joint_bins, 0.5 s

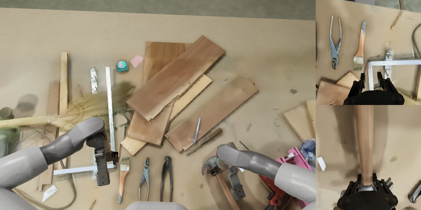R joints 108 53 -130 -111 -41 -52 40, 334 -233 52, -2 -1 -100, -46 89 0, 26. L joints -128 53 135 -113 -14 -30 -72, 320 226 144, -14 -3 -99, -22 98 0, 31. Camera 67 12 1170, 46 3 -89, 7 -100 0

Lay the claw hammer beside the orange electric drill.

123 142 130 155 156 137 146 0 128 128 128 128 128 128 128 111
